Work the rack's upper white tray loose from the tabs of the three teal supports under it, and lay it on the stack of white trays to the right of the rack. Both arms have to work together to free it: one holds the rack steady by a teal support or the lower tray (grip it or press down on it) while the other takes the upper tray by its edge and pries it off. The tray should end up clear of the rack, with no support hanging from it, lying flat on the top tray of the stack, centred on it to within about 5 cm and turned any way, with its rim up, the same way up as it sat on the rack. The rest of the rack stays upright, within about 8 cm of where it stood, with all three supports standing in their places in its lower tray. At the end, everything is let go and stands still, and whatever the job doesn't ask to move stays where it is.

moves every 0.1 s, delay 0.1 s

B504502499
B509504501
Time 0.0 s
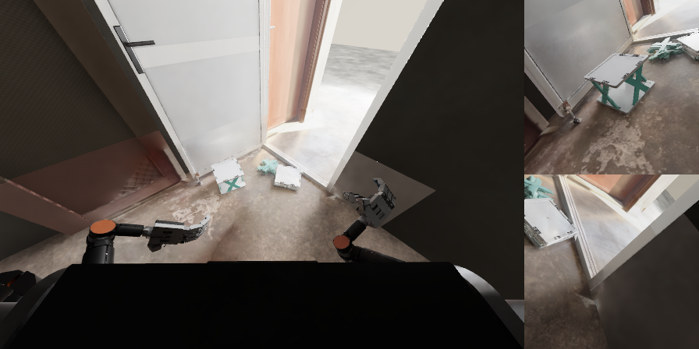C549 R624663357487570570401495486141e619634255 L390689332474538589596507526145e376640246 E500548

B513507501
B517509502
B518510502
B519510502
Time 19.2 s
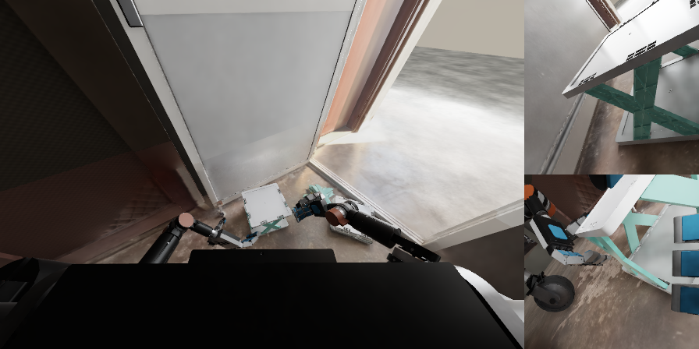C549 R552699356408500461500400500058e614624276 L459704336519514597594527478144e403635257 E500548

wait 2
R498501499 L503501502
R495502498 L506503504
R491502496 L511505507
R487502495 L514507510
R485503493 L516508513
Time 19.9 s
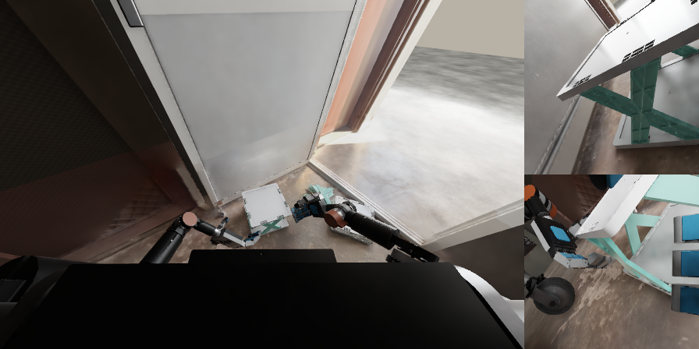C549 R548700355408499461501400500058e612625275 L464706339519514597593528478144e405633261 E500548

R484503493 L518508513
R485503493 L515507511e505488523
R487502493 L511507509e502489521
R488502494500500499494 L507507506
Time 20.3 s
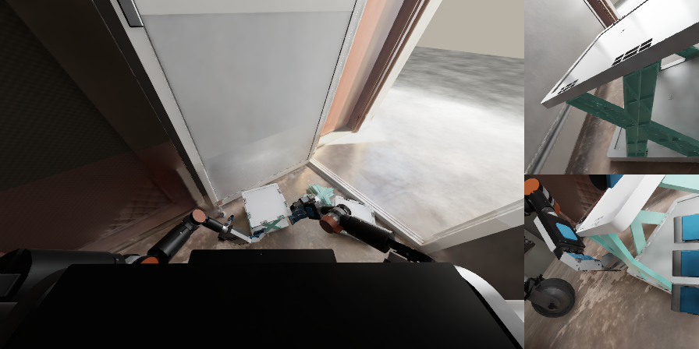C549 R542700352408499461501400500058e609626273 L470710343519514597593528478144e408628269 E500548

R488502494500500499494 L505506503
R489501494 L502506501
R490501495 L500505501
R493501497 L500504501
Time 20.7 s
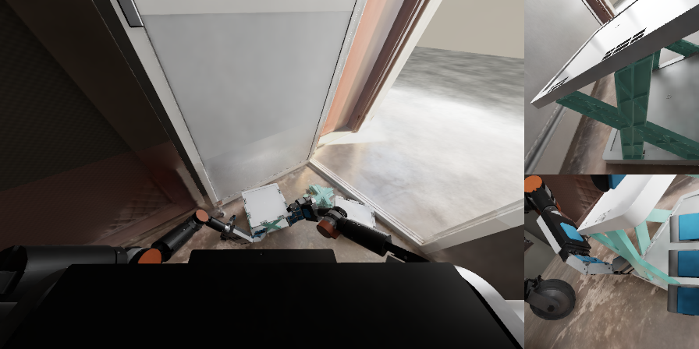C549 R537701350408500462500400500051e608627272 L471712344519514597593528477144e410626273 E500548

R496501498e503499502 L500504500
R498501499500500500460e505498503 L500503500
R501502499500499499460 Le496497506
R501501500500500500492 Le495498505
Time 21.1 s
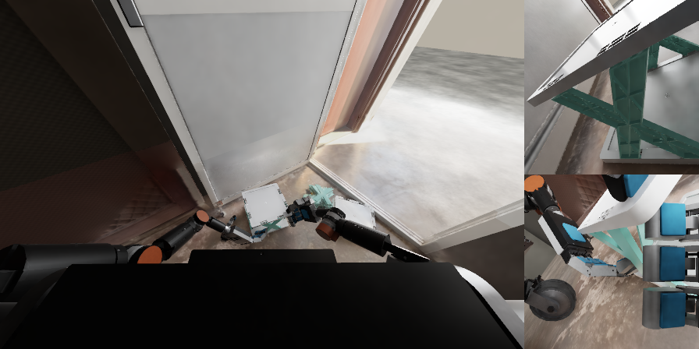C549 R536701349408500461500400500010e608626273 L472713344519514597594527478143e410625274 E500548

R500500500500500500488
hold
hold
hold
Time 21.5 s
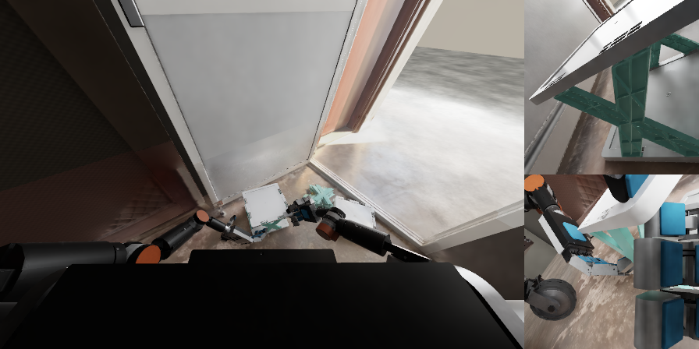C549 R536701349408500461500400500000e608626273 L472713344519514597594527477143e409625275 E500548

hold
R500500500
R500498500
R500496500500500498500
R500494500500500497500
R500492500500500497500
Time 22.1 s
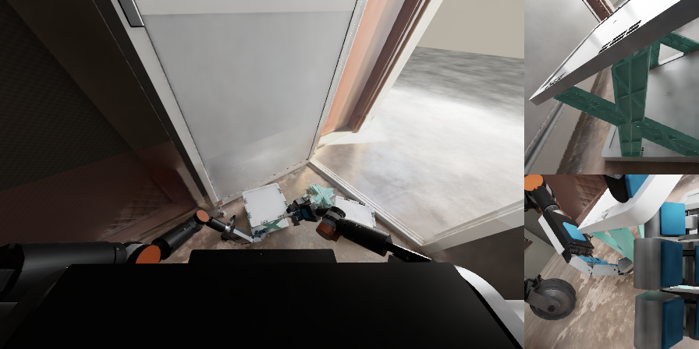C549 R536699349408503461497400500000e610626273 L472713344519514597594527478143e409625275 E500548

R500491500499500496500
R500490498499500495500
R499488498500500495500
R499487497501500494500
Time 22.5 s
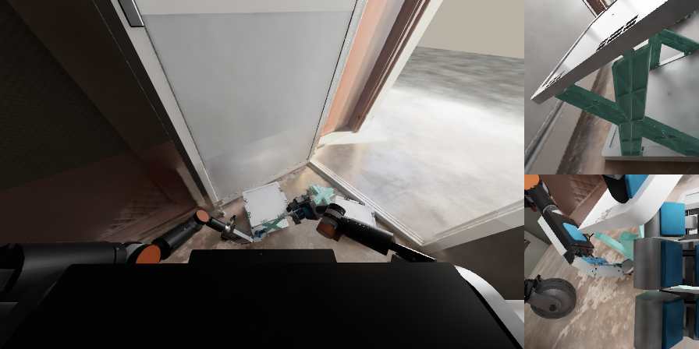C549 R536694349408509462490401502000e612626273 L471713344519514597594527478143e409625275 E500548

R499485496502500494500
R499483494501500496500e511499502
R498481493501500497500e511498502
R499477494501499501500
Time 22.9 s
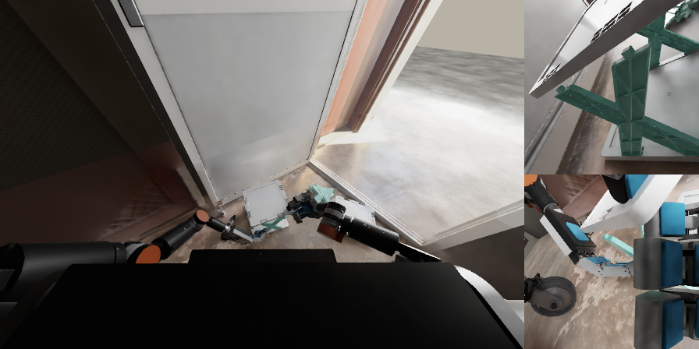C549 R535687346409516462482402500000e616626273 L471713344519514597594527478143e409625275 E500548

R500472496501499505500
R503474498500500506500
R504476499500500507500
R504483500500500506500
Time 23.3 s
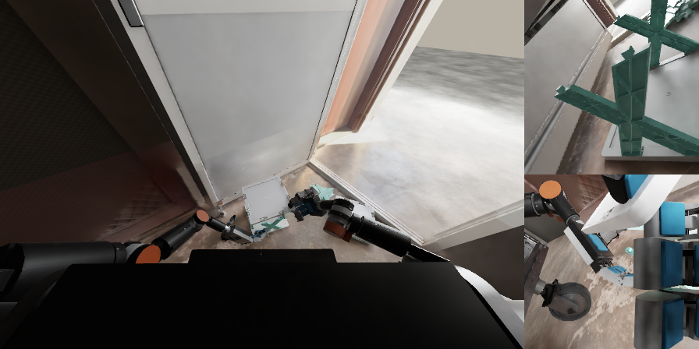C549 R536675345408508461492400498000e621626272 L471713344519514597594527478143e409625275 E500548

R503490500500500504500
R502495500
hold
hold
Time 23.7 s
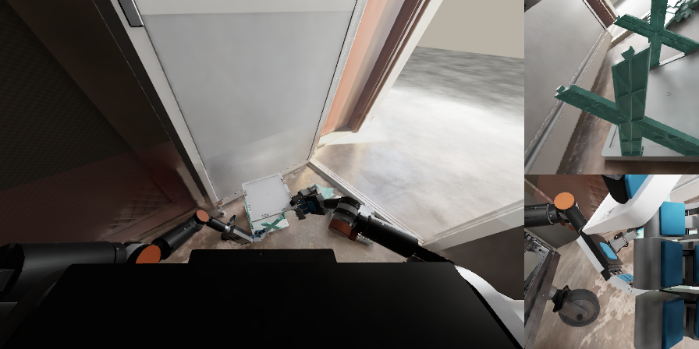C549 R537672345408505461495400498000e624626271 L471713344519514597594527478143e408625275 E500548

hold
R505500499500502500500 L500499500
R510500498500503500500 L500497500
R520501496500506500500 L498494498
R529501494500509500500 L496491497
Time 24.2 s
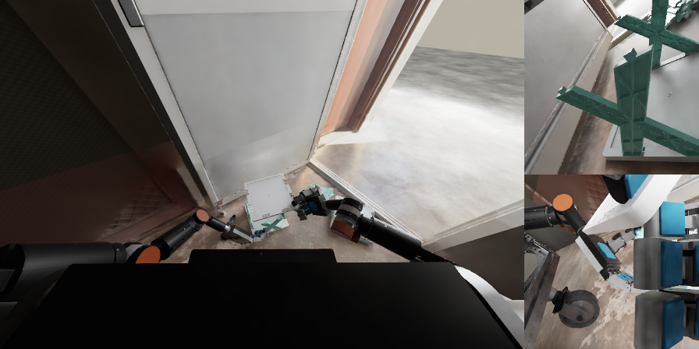C549 R542672345406505467495400499000e628628267 L471712344519515597594527478144e407626273 E500548

R539502491500512500500 L492489493
R547501490500514501500 L487487490
R550504489500515501500 L482485485
R551507490500516500500 L478484482
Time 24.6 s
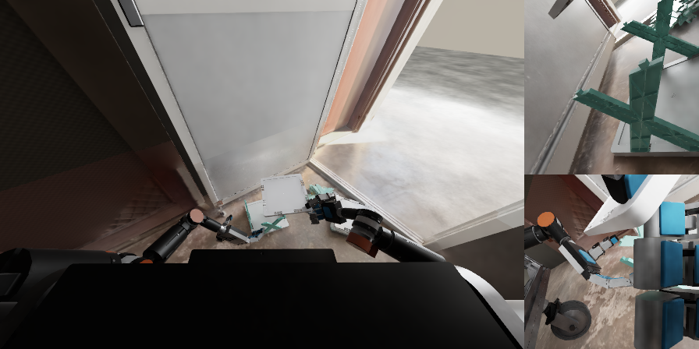C549 R564672340400503491497400499000e638630251 L464705339519514597594527478144e399632264 E500548

R550510489500515500500 L479485483e472511481
R549512489500515500500 L481485485e474508485
R548515489500514500500 L487489489
R547517489500514500500 L493494493
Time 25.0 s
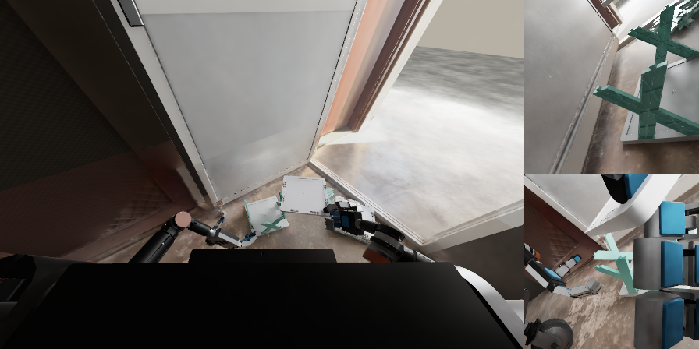C549 R583676337401503512497400500000e645630237 L457699334519514597594528478144e391636258 E500548

R548519489500515500500 L497497496
R547519489500514500500
R546519489499514500500
R547519490500514500500
